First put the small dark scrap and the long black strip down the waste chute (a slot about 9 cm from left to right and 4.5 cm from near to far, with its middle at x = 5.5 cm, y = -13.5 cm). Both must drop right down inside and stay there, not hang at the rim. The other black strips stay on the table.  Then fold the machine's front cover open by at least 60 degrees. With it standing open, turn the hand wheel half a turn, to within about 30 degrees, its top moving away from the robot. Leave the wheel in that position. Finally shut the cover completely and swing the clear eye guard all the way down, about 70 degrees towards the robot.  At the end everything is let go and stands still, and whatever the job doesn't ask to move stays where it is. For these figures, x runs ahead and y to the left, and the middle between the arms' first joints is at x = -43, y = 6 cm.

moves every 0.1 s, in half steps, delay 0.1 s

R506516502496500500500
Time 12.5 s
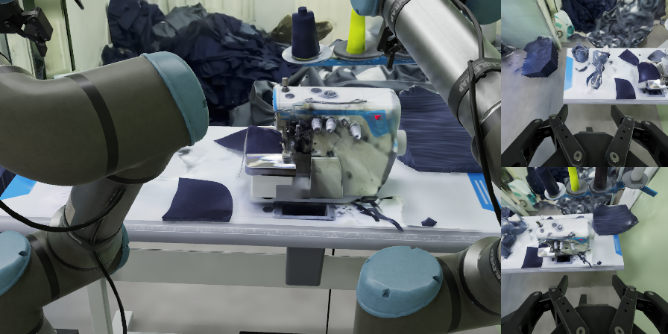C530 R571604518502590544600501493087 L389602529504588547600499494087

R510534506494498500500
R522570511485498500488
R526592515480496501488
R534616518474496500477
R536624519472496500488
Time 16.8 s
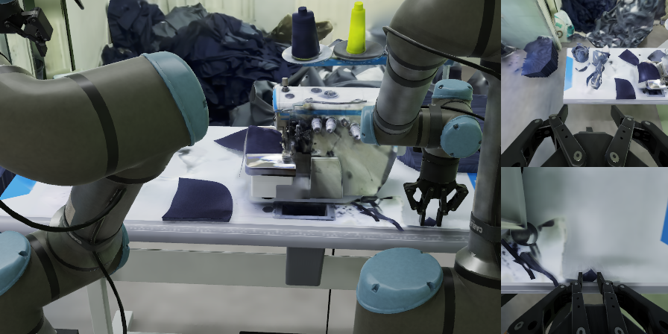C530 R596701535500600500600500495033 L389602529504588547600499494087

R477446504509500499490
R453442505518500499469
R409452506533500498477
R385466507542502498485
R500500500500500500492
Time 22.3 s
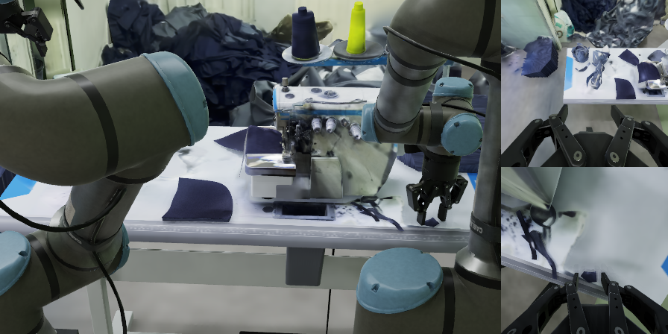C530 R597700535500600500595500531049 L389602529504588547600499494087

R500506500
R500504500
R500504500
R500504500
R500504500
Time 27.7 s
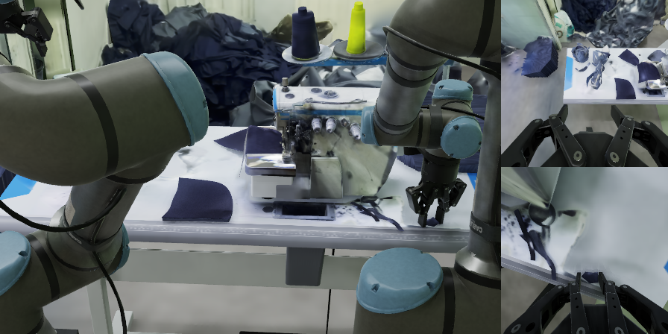C530 R596701535500600501595500531039 L389602529504588547600499494087

R500498500500500500461
R500500500500500500461
R500500500500500500468
R500500500500500500468
R500500500500500500468
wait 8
R500482500
R500466500
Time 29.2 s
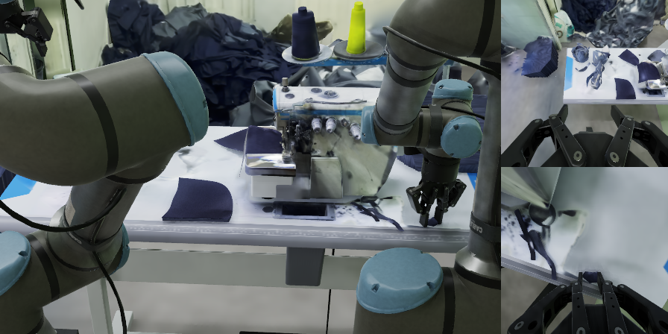C530 R596701535500600501595500531032 L389602529504588547600499494087

R477446504508504501490
R453442505516510502490
R408452508533520505490
R384466509541524506490
R366482513545526505490
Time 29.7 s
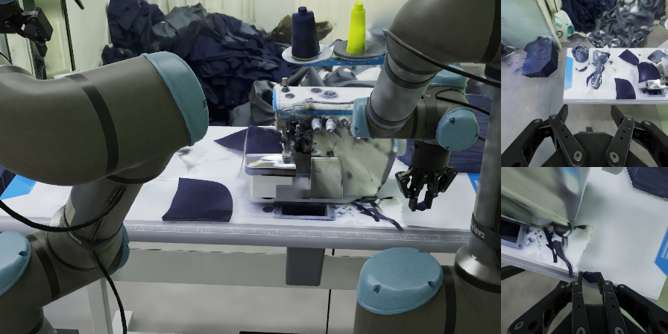C530 R586690536499599514597498523032 L389602529504588547600499494087

R367486515541524506490
R365500519539524505490
R366506521535522505490
R371516521531520504490
R377518522529518503490
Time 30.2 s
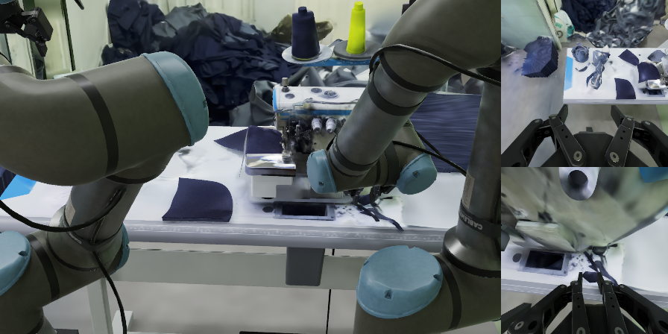C530 R555689540500590544600498503032 L389602529504588547600499494087

R399520520523512503490
R416520520518510503490
R443524524508506501490
R452528528
R467526528
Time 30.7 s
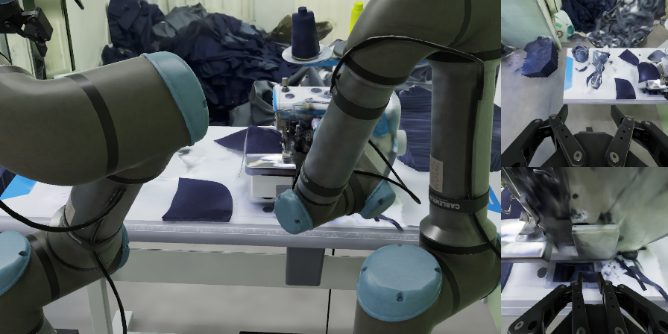C530 R535694545503582557600500494032 L389602529504588547600499494087

R471522523
R485512511
R493506506
hold
hold
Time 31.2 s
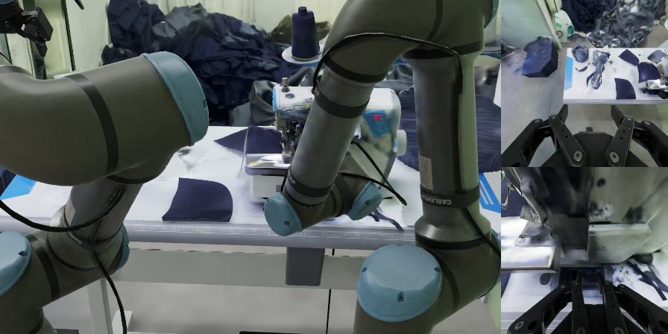C530 R531697549503582557600500494032 L389602529504588547600499494087

hold
hold
R500498500502500501514
R500498500502500501512
R500498500500500500512
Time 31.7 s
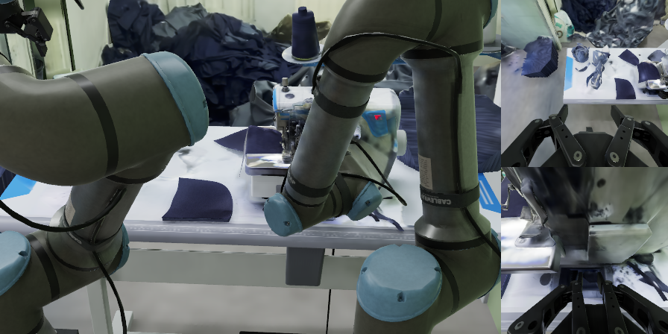C530 R531697549503582557600500494034 L389602529504588547600499494087

R498500499500500500509
hold
hold
hold
hold
